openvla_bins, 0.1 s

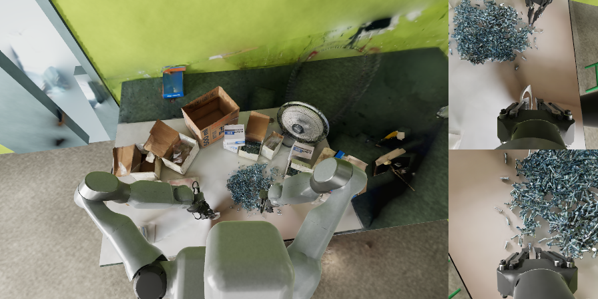R 243 333 1267, -1 45 89, 25 -86 44, 13. L -56 352 1195, 47 47 74, 21 76 -62, 17. Camera 1288, 1 -45 -89

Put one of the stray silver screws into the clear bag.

128 128 128 128 128 128 42 128 128 128 128 128 128 42
